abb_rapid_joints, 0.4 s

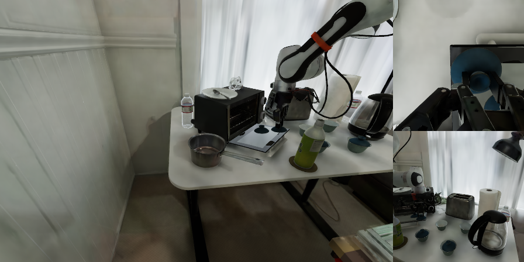R joints 22 27 -6 -114 0 136 -17, 553 159 81, -10 -7 -99, -58 82 0, 28. Camera -75 690 433, 86 -16 -48, -17 -98 1
MoveAbsJ [22.4,27.3,-6.0,-114.2,-0.2,136.0,-17.5], vmax, fine, tool0;
g_MoveTo 27.8;

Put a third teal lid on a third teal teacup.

MoveAbsJ [22.1,24.3,-6.5,-115.0,-0.3,133.8,-17.6], vmax, fine, tool0;
g_MoveTo 0.0;
